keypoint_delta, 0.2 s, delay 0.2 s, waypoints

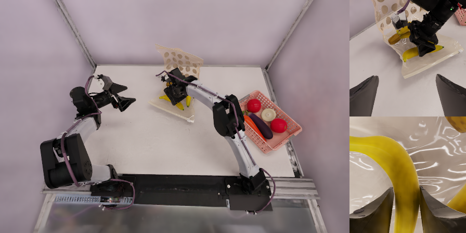R -1 813 572, -31 87 39, 76 -2 64, 33. L -215 622 487, 81 1 58, 58 -1 -81, 80. Camera 838, 0 87 50, 100 1 0

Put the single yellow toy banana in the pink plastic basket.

R503445479528500520478502477 L500499500503501497498502504
